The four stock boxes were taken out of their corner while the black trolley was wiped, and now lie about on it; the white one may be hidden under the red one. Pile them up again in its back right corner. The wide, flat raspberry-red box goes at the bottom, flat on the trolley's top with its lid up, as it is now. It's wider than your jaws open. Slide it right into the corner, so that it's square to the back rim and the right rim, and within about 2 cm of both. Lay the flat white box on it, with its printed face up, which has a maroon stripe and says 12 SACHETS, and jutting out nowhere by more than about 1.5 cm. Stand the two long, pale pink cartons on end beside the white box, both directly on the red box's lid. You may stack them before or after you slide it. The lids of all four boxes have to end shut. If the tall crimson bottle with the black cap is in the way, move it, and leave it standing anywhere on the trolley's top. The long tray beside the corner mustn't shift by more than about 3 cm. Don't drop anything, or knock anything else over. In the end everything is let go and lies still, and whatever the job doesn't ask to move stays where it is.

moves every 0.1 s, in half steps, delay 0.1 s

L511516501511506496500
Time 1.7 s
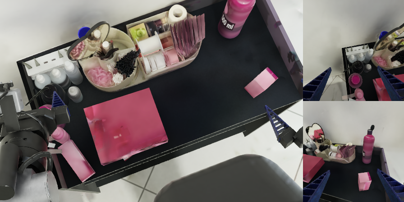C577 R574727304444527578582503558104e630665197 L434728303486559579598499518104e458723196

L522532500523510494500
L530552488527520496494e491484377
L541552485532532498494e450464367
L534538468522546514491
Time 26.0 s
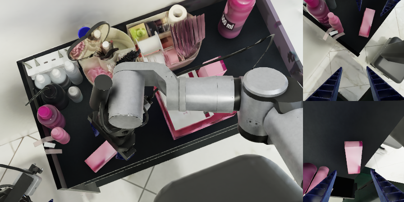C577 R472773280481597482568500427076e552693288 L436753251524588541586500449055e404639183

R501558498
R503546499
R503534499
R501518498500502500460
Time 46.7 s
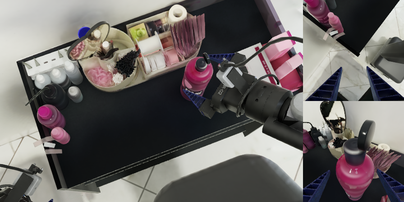C577 R527747322425542551556500583103e632681262 L436753251524588541586500449055e404639183

R503506499
R520500488
R537494476
R550490467
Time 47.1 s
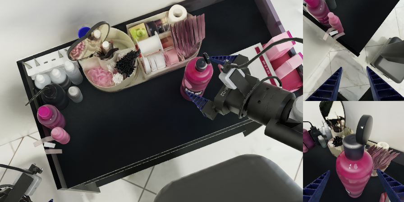C577 R529747320425542551557500582103e633680259 L436753251524588541586500449055e404639183

R555488463
R568494458498510495500
R578498456496522491500
R589522453490532488494
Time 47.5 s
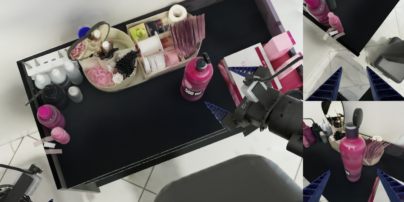C577 R544746312431545556562499578103e639675243 L436753251524588541586500449055e404639183

R599542451488538487494
R603564456488538489491
R599574463487534491494
R597586473488532489493
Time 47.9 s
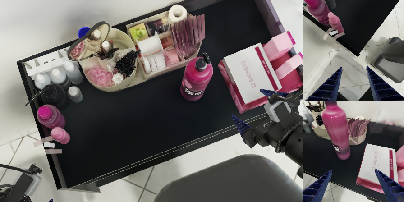C577 R564757303450555567580500560093e639674227 L436753251524588541586500449055e404639183

R593590480488530489495e475534438
R579592495486528493494
R567590509488526494500
R538566522491520495500
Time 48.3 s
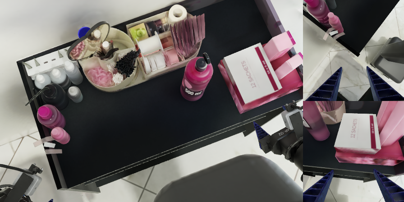C577 R578773301466563570590500544087e635680219 L436753251524588541586500449055e404639183

R517546524490514497500
R503520520496506498500
R501506507
hold
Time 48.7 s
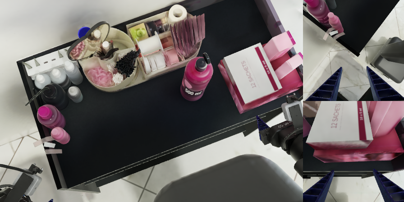C577 R582781305473567569593500536086e634685223 L436753251524588541586500449055e404639183

hold
hold
R497500510
R495500520
R491496527
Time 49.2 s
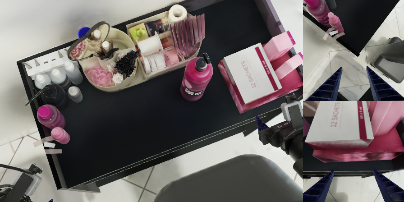C577 R582782306473567569593500536086e634686224 L436753251524588541586500449055e404639183

R492498525
R491498527
R490500529
R486500536
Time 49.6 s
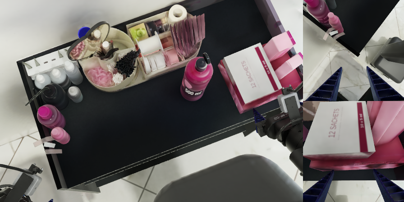C577 R580781311473567569593500536086e634687230 L436753251524588541586500449055e404639183

R484498546
R481494551
R482494549
R482496549
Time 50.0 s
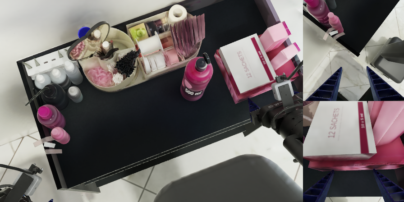C577 R576782320473567569593500536086e633689239 L436753251524588541586500449055e404639183

R482496549
R482496549
R482496549
R485496548500502500500
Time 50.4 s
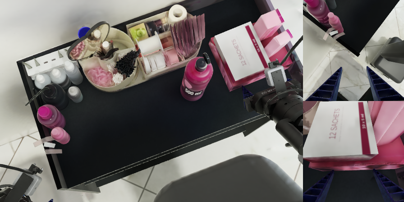C577 R573782327473567569593500536086e631691246 L436753251524588541586500449055e404639183

R485496548
R482494549
R482494549
R482496549
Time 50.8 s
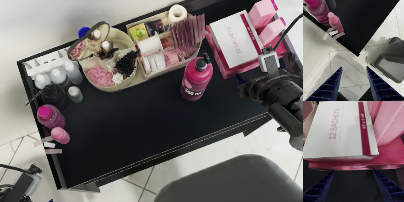C577 R570782336474568569594501535086e628692254 L436753251524588541586500449055e404639183

R482496549
R483496547
R483496547
R486496538
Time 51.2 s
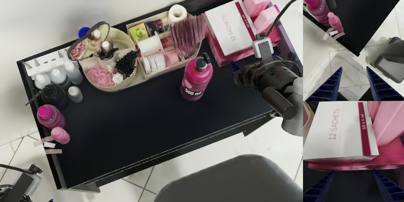C577 R567782345474568569594500535086e624693261 L436753251524588541586500449055e404639183

R487496529e487508513
R488496523e489508508
R488494523
R490492524
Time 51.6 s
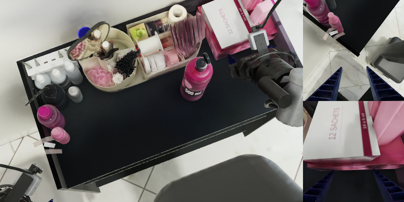C577 R565782351474568569594500535086e622695264 L436753251524588541586500449055e404639183

R490494520
R494496512
R495498506
R496498503
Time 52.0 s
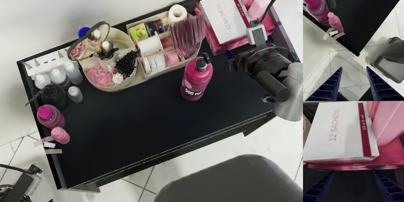C577 R564782353474568569594500535086e620695266 L436753251524588541586500449055e404639183

R496496503
R496496503
R496496503
R496496503
R496496503
R496498503
R497498501
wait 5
R505498487
R511498470
R523496451
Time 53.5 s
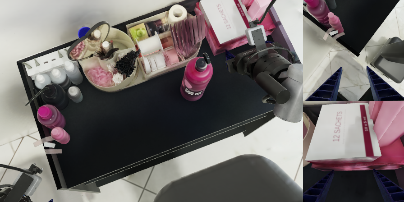C577 R563780351472566570593501536086e622694263 L436753251524588541586500449055e404639183

R533494438
R536474429499502497509
R537460422499502497509
R535456421496502498512
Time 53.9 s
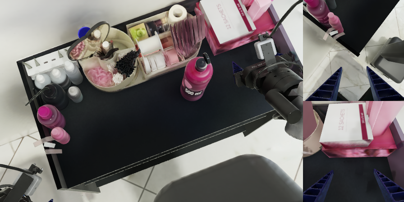C577 R568775340473566570593500536091e628690256 L436753251524588541586500449055e404639183

R533458425496502498508
R527470442496500498507
R522484457
R518496478e508490479
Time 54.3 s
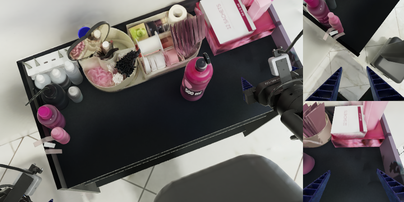C577 R572766328472566570593501536102e636682248 L436753251524588541586500449055e404639183

R513506488e501502485
R510508494
R508508493
R508508493
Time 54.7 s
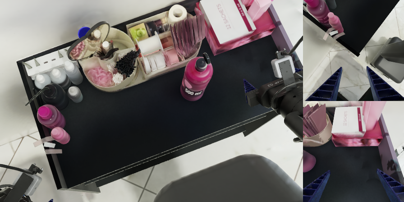C577 R573765327472566570593501537103e637680246 L436753251524588541586500449055e404639183

R508508493
R507508495
R504506497
R504504497
hold
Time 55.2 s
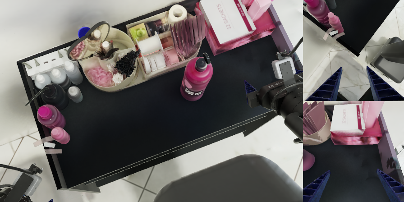C577 R574766326473567569593500536103e637680246 L436753251524588541586500449055e404639183

hold
hold
hold
hold
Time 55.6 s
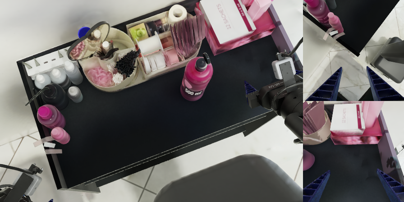C577 R574766326473567569593500536103e637680246 L436753251524588541586500449055e404639183

hold
hold
hold
hold
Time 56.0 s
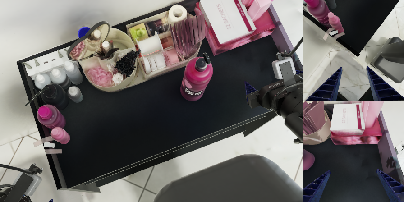C577 R574766326473567569593500536103e637680246 L436753251524588541586500449055e404639183

hold
hold
hold
hold
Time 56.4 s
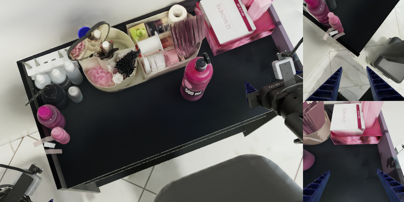C577 R574766326473567569593500536103e637680246 L436753251524588541586500449055e404639183

done
